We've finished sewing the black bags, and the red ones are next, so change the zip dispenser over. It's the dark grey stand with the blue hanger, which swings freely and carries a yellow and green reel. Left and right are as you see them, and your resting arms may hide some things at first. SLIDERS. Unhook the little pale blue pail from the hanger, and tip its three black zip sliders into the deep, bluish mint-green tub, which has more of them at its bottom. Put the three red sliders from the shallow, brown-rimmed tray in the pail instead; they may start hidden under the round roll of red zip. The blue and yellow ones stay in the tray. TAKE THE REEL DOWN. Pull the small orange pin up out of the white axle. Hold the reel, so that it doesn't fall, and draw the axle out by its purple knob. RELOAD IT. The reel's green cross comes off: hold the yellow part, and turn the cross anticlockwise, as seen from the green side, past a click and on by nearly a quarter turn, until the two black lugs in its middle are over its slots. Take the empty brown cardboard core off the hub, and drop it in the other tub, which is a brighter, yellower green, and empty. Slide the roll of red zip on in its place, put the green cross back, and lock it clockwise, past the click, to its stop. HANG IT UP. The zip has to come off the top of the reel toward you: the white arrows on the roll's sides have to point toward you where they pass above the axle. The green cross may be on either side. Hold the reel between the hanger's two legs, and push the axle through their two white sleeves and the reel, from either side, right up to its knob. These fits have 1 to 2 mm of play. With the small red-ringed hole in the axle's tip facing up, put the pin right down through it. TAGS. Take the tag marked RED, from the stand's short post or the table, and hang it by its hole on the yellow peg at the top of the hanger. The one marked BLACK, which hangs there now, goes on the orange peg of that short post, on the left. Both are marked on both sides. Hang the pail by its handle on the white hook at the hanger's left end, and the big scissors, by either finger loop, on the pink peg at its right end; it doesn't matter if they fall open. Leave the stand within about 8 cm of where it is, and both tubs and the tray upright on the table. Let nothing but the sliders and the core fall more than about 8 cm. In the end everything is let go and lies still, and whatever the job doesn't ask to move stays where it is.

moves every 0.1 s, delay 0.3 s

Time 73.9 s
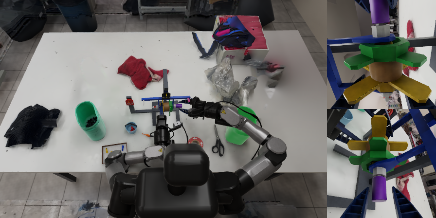C560 R523755407416537539497425566037e622722324 L495753404497498600497600501060e436773326

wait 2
Le496489510
Le493478519
Le493472523
Le495470523
Le496465524
L497499501e497461525
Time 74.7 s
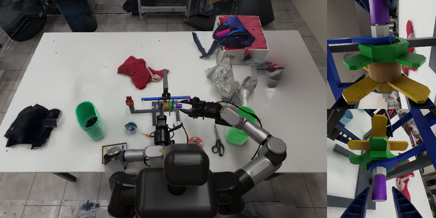C560 R523756407416538539497425567037e622722324 L495753404498499600498600501060e434769330

L496499501e499458525
L495499501e501459523
L495498501
L494498501
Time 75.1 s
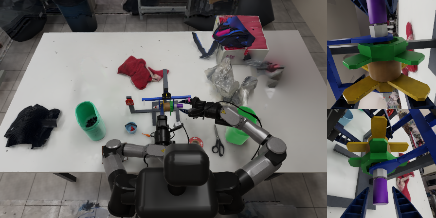C560 R523756407416538539497425567037e622722324 L496754404499499600498600501060e433759336

L495501501
L496501501
L498500500
hold
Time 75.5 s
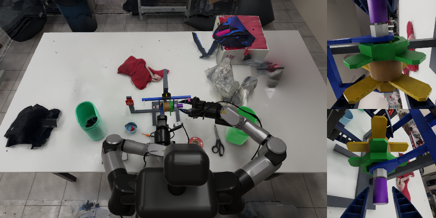C560 R523756407416538539497425567037e622722324 L495753404498498600497600501060e433753340

hold
hold
hold
hold
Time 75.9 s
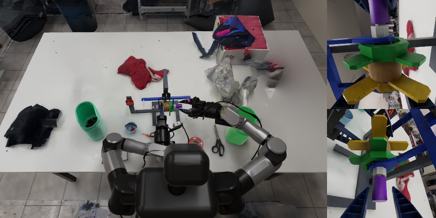C560 R523756407416538539497425567037e622722324 L495753404498498600497600501060e433750341

hold
R499500500 L499500502499501499500
R499501500 L499501503
R498501500 L499500503e495512492
R498501500 L499502503e494516490
R498501500 L497504504499501499500
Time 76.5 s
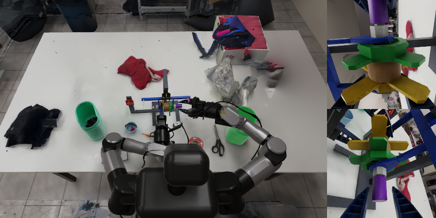C560 R523756407416538539497425567037e622722324 L494754404498499600498600501060e433750341

R497500499 L498503504
R498500499 L498501503
R499500499500499501463 L500501501499500499460e498511493
R499500500500499501463 L499501501500500499460e499511493
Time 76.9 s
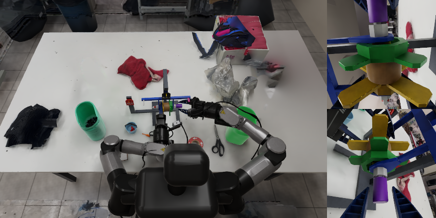C560 R522756407416538539497425567037e622722325 L494754406500499600498600501060e431754339

R500500501499500500477 L499502500500500499473
R500500500500500500479 L500500500500500500477
R500499500501500500479 L500500500500500500477
R501500500500500500479 L500500500500500500477
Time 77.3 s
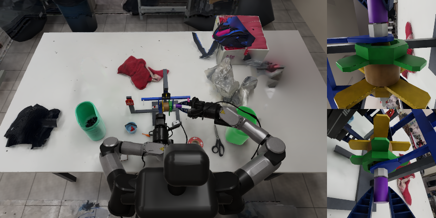C560 R522756406415537538497426567022e621722325 L494754406500500600499600500044e430756337

hold
hold
hold
hold
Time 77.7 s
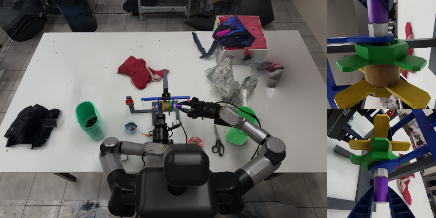C560 R522756406415537538497426567022e621722325 L494754406500500600499600500044e430756337

R500499500498501500490 L499500500500501498490
R501499499497501500490 L497500501500501497490
R503499500497500500490 L497500501
R504500500497500500490 Le498511492
R504500501497501500490 Le499514491
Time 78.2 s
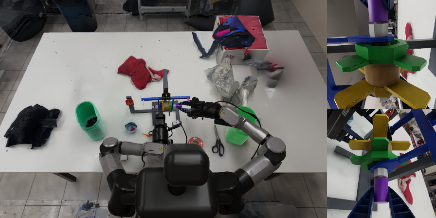C560 R522756406416538538498427568022e621722325 L494754406500500600500600500044e430756337

R503500500
R504500500497500500490
R504500500
R502499500 Le499510493
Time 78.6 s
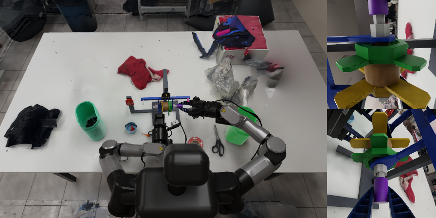C560 R523756406416540537498429571022e621721325 L493754406501500600501600500044e429759335

R502500500498500500490 Le500512491
R503500500
R504500500497500500490
R504500500497500500490
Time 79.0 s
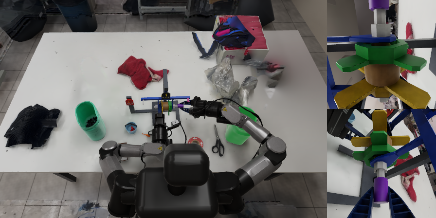C560 R525756406416541536497431572022e621721325 L493754406501500600501600500044e429760334

R504499500497500500490 Le500511492
R503499500 Le501512491
R503499500498501500490
hold
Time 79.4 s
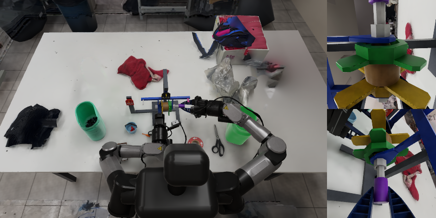C560 R526756406416542534497433574022e621720325 L493754406501500600501600500044e429762333

hold
hold
hold
hold
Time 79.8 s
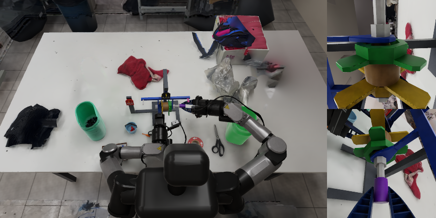C560 R527756406416543534497435576022e621720325 L493754406501500600502600500044e430764331

hold
hold
R504500500497500501490
R509501500495500501490
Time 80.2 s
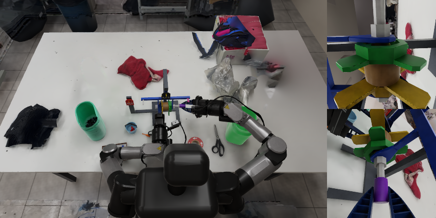C560 R527756406416543534497435576022e621720325 L493754406501500600501600500044e430765331

R513501501493500501490
R514501501492500500490
R514501501492501500490
R514501501492501500490
R516501501492500500490
